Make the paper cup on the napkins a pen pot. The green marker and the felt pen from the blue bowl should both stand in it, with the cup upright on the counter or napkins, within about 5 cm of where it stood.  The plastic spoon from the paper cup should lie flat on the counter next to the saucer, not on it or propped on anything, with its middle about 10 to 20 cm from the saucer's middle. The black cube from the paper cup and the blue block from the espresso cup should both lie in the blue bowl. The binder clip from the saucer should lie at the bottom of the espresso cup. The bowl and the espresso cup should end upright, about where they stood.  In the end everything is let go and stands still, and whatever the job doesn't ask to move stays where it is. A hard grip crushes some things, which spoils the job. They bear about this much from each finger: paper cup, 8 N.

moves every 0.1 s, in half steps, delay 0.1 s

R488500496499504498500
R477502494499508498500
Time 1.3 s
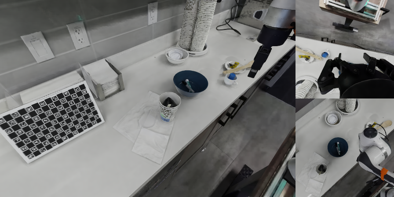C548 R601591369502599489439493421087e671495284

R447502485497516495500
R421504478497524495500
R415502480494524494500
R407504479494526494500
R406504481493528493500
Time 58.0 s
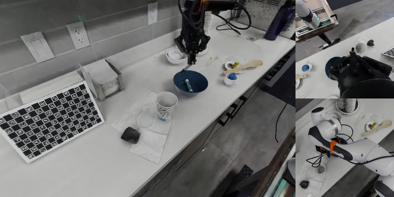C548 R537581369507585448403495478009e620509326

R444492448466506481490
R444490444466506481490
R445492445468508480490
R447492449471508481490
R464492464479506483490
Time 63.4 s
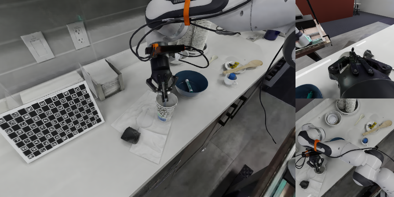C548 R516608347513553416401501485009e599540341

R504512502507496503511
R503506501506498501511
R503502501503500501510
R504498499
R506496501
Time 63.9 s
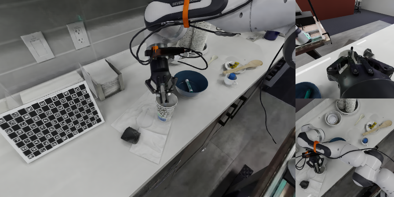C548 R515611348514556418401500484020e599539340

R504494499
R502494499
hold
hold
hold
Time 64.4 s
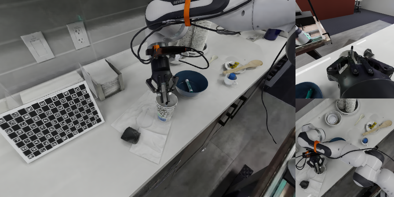C548 R516610348513556418401500484020e599538340

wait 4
R497496507
R496490512
R495476529503500501500
R496462545
R511458564513500501500
R531458576519500500500
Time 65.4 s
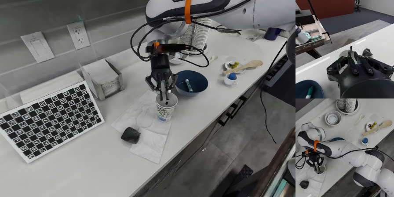C548 R515607350512558419401499484020e600537340

R553472577531502499500
R572478573537502502500
R561486549531500504500
R570488538534500504500
R575496534538500504500
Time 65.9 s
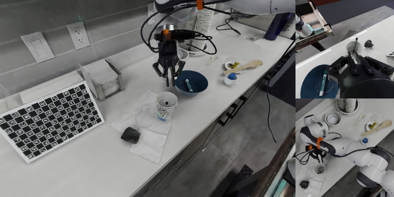C548 R523604365510573432401500486020e605529338

R566500524533500502500
R573498527534500504500
R579498532538502506500
R568500527532502505500
R574498528535502506500
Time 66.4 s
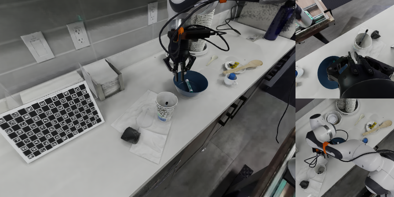C548 R535604375507588453401501487020e615513328

R577498533538502506500
R564498528532500505500
R567498530535500506500
R572500537540502507500
R555500529532502505500
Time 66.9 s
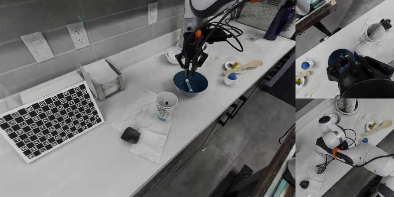C548 R547605383504597475401501487020e626503320

R549514520537504505500
R542530520542506506500
R530552516547506505512
R522562505542506506512
R514558500537506505510
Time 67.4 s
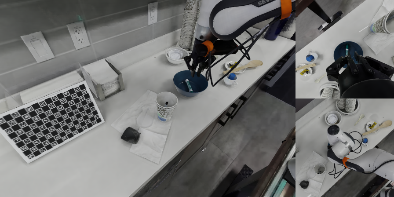C548 R554611388501600499401501487028e635498315

R507536500525506505500
R503526505519508504500
R499516510518508505500
R500514514518508502500
R499514513517508503500
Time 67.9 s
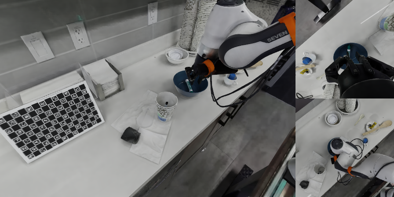C548 R556620387499599514401501488033e637497313

R498512511514508503500
R498508511511508502500
R498508516511506502500
R497508517511506502500
R498508518511506502500
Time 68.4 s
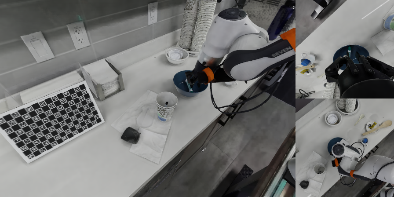C548 R556624386498598522401500488033e637497312

R497504517508508502500
R495500518506508501500
R494496520504508499500
R493492522503506501500
R493492522503506501500
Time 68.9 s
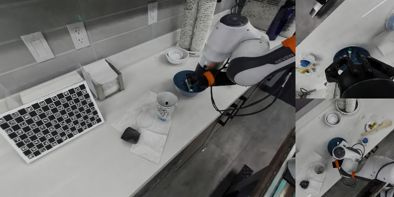C548 R556626386497597525401500488033e637497312

R493492522503506501500
R493494519503506501500
R492494517
R493498512
R494502506
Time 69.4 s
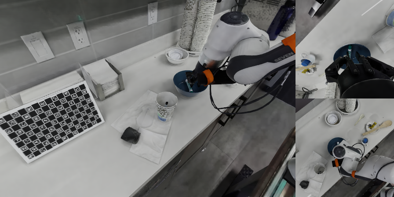C548 R556624388496597526400499491033e637497313

R498506504
R500506500
R503504501
hold
hold
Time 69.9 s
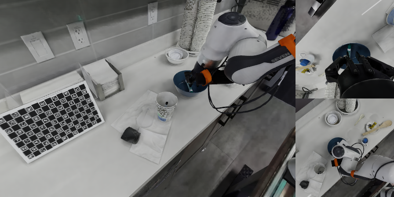C548 R555625389497597526400499491033e636498313

R503498498
R503498498
R503498498
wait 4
R501504502
R501512504500496500500
R501530509
R500544514500492500500
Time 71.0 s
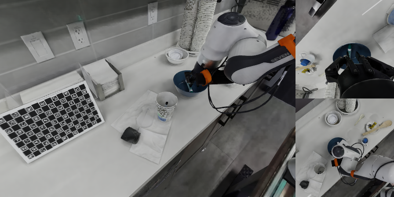C548 R556625389498597526400500491033e635498313

R499550517500492500500
R496550519501492502500
R494546520501492502500
R494538520501494504500
R493532522501494504500
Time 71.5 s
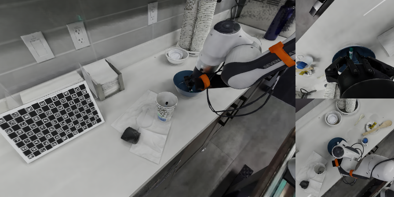C548 R556632390499597525401502490033e632500315

R493528522501494504500
R493524519501494504500
R492524517501496504500
R491526515501496504500
R491522515501496504500
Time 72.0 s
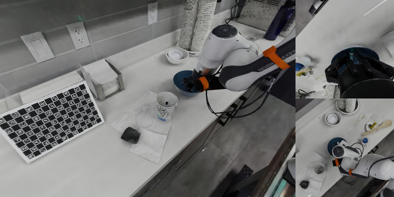C548 R557635391499597526401502488033e629501317

R491518515501496504500
R493514514501496504500
R492510513501496504500
R493508512501496504500
R493508512501496504500
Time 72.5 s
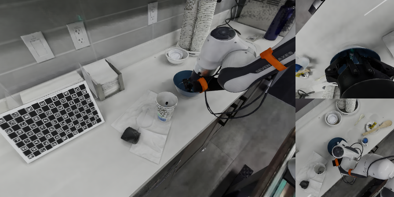C548 R556637392499597526401502488033e628502318

R497508509
R496508505499500503467
R496506501499500503467
R495502496499500503470
R497500495498500501480
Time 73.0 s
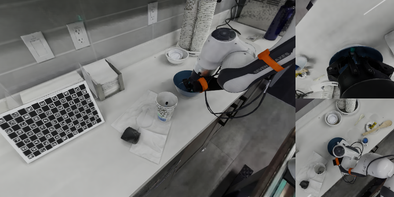C548 R556638393497596527401501486017e627502318

R498500494498500501483
R499500496498500501483
R501500497498500501483
hold
hold
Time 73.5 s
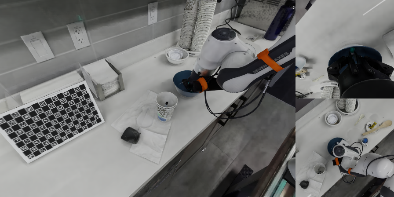C548 R555638393496597526401500486017e627502318

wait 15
R503492498
R503486498
R501464494497500499490
R498444494494502499490
R494412487483500497490
R492386484474500493490
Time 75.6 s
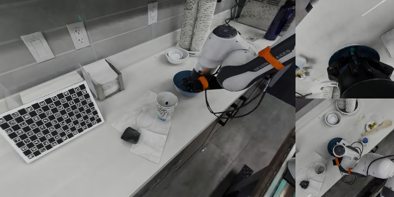C548 R555635392496597523401499487017e629501317

R481364479463500491490
R475354476456498491490
R471352474451498491490
R468358473448498491490
R466364474446498490490
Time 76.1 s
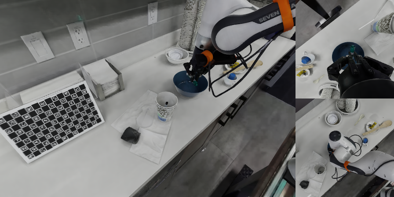C548 R552610385499600495401499486017e635499315

R466368477445498489490
R456382476446498487490
R447398475445498486490
R436430465448498486490
R429456458451498484490
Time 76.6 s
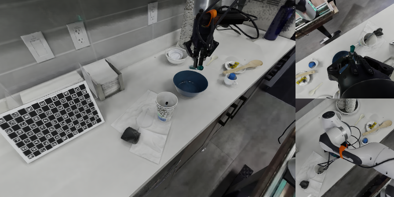C548 R547586376502592460401496486017e630502320

R439480469461498485490
R437494462466498484490
R435498456466500484490
R438496452467502483490
R437494448465502483490
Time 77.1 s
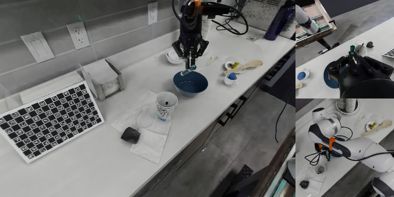C548 R536584365507579439402495483017e619511329

R439494447466502481490
R444496451467502483490
R459500470477502484490
R466500477482502483490
R472498480485502484490
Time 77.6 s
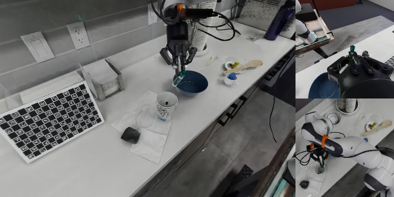C548 R526583355509565425402495483017e611520335

R474496479485502484490
R477496479487502484490
R482500483489502483490
R484500487492500484490
R490500492495500484490
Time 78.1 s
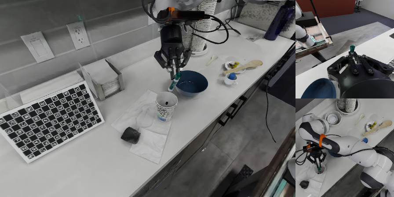C548 R522583351510558419401495484017e608525338

R491502494496502486490
R492502491495502484490
R492500488493502486490
R493500490495500484490
R497502495497500485490
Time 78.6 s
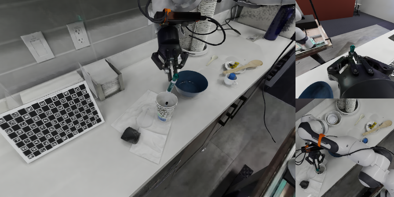C548 R520582348511554417401494484017e606528339

R499504498500500486490
R501502502500502486490
R503502501500502486490
R504502499500502486490
R503502501500500488490
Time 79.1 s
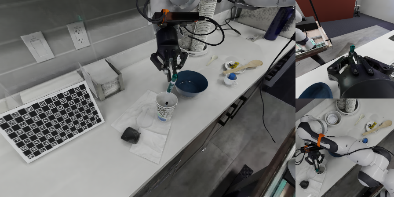C548 R520582348512553416401497484017e605529340

R500504500502500492490
hold
hold
hold
hold
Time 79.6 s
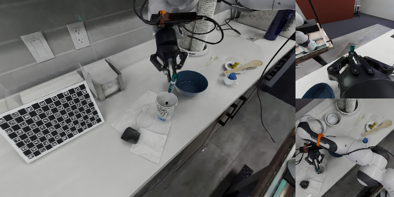C548 R520583348513552416401501484017e604531340

hold
hold
hold
hold
R504502502
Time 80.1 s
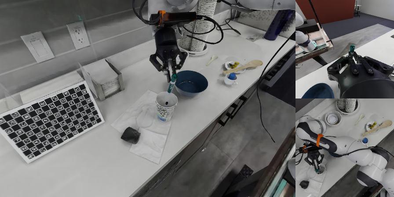C548 R519582348514553416401500484017e604532340

R504502502
R504508502
R504516502
R504538502
R503558501
R501584502
R498600501
R497580499
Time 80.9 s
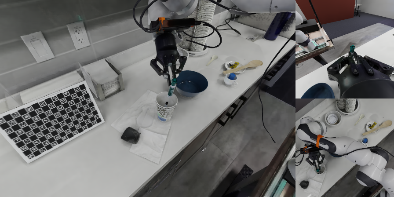C548 R520591348515552416401502484017e603533340

R497574499
R498566501
R498562501
R499550503
R498544501
